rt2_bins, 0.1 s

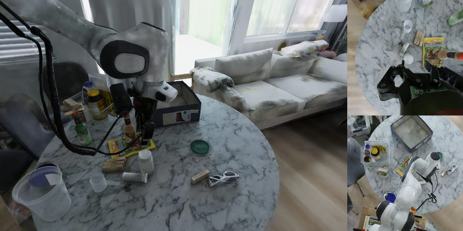R 528 -175 171, -17 11 -98, 54 84 0, 69. Camera 231 -515 567, 67 47 -57, 57 -82 0

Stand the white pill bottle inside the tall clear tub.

0 128 127 126 129 129 129 55
